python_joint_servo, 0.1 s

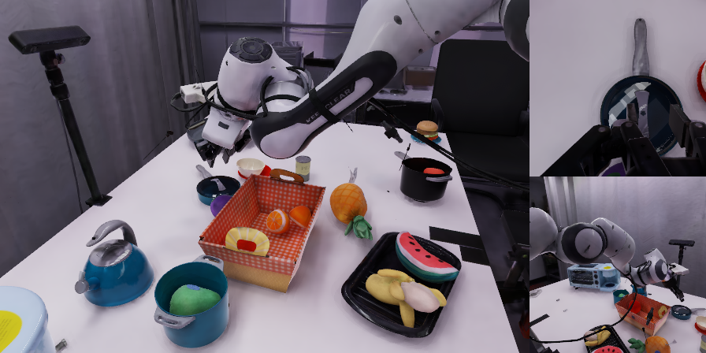R joints -6 65 -7 -62 -25 154 -127, 851 -197 112, 40 -35 -84, -66 -75 0, 36. Camera 503 503 511, 27 -82 -50, -95 -31 0
arm.servo_j([-0.111, 1.139, -0.130, -1.090, -0.428, 2.681, -2.211])
arm.gripper.move(0.036)

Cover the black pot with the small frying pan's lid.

arm.servo_j([-0.111, 1.139, -0.130, -1.090, -0.428, 2.680, -2.208])
